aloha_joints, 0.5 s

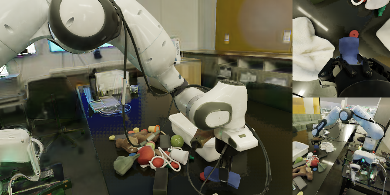R joints 4 57 -7 -85 13 143 43, 712 -16 47, 4 4 -100, 79 61 6, 59. Camera 268 -431 528, 36 89 -30, 92 -39 -7
[0.068, 0.989, -0.117, -1.475, 0.221, 2.491, 0.749, 0.67]

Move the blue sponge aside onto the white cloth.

[0.015, 1.134, -0.118, -1.262, 0.214, 2.415, 0.724, 0.22]
